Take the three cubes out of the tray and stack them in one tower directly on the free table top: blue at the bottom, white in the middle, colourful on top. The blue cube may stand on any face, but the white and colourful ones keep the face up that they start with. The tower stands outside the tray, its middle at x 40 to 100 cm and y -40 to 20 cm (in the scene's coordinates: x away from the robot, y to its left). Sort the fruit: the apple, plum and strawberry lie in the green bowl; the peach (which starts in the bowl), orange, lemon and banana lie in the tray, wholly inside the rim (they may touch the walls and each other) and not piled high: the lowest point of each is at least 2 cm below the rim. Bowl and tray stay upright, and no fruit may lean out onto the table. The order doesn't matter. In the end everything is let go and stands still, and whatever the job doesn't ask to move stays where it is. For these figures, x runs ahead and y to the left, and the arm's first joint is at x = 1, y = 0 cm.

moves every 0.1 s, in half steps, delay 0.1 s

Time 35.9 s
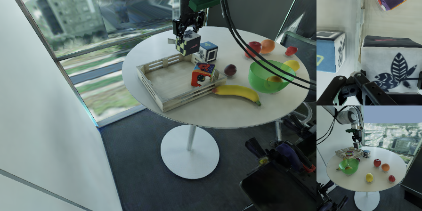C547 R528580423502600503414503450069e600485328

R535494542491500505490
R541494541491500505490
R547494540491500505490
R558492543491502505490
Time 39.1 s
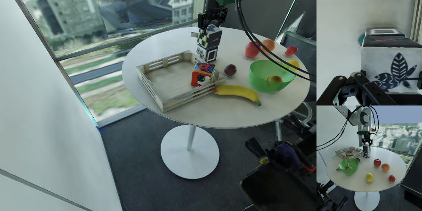C547 R557584443500600500410500456069e608489337

R502498495
R503498494
R503498496
R503498496
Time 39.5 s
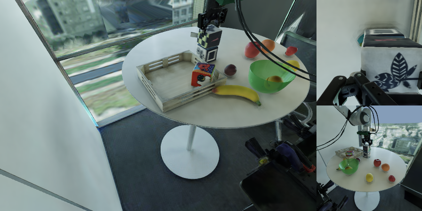C547 R557584443500600500410500456069e608489337

hold
hold
hold
R502500499500500500520
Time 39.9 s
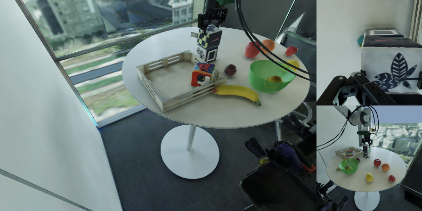C547 R557584443500600499410500456069e608489337

R502500499500500500520
R502500499500500500520
R502500499500500500513
hold
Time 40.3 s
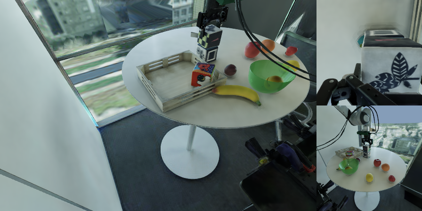C547 R557584443500600499410500456086e608489337

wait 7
R500474500
R500448500500498500500
R494430476500488500500
R488422454502478499500
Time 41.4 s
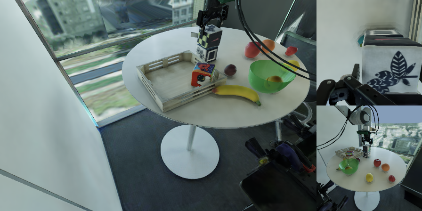C547 R557582443500600499410500455088e608488336

R481440426502470499500
R484464406501466497500
R487484390501464497500
R496496415503474496500
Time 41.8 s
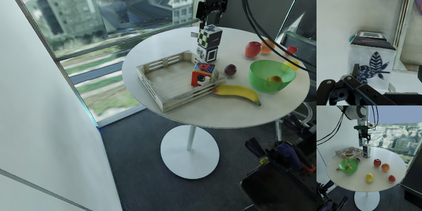C547 R552573435499600498417498444088e609482331

R496500420505474497500
R495500418506472499500
R491500409506468499500
R496498427508476498500
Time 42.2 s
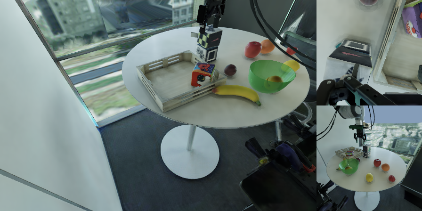C547 R549573423499600496426497433088e611476325

R495500425508474498500
R495502421508472498500
R492506411507468501500
R496504431507474501500
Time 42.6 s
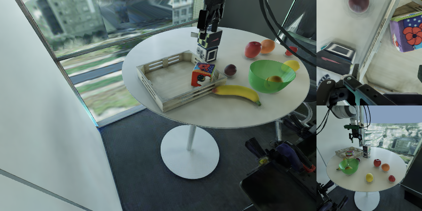C547 R546574411500600496436497423088e612471319

R496514431507474501500
R497524433509474500500
R494530432509472500500
R496528443507476501500
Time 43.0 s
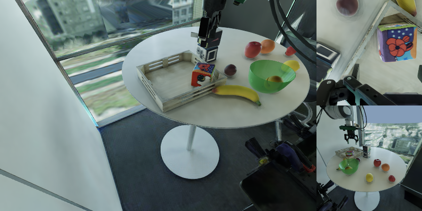C547 R544576401500600497447497416088e614468314

R498528455507484501500
R504528470507490501500
R505528481507494501500
R506526485507496501500
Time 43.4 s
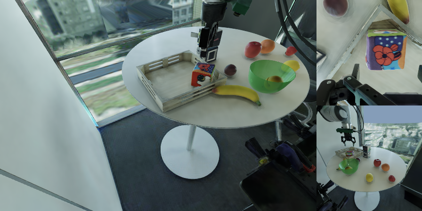C547 R542581393500600497453497412088e614467312

R503520489507496501500
R502512495507496501500
R502510499507498501500
R501512502507498501500
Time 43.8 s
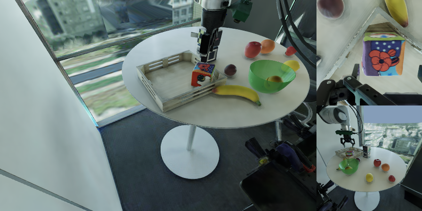C547 R542584391501600497454497411088e614467311

R501516502507498501500
R501520502507498501500
R500518504507498501500
R500514504507500501500
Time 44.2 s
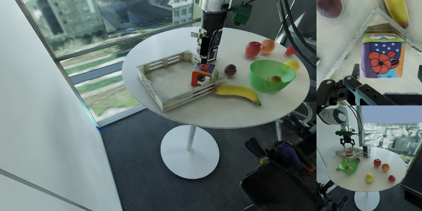C547 R543586390501600497455497411088e613467311

R499510507507500501500
R498508508507500501500
R498506508507500501500
R498506508505500502500
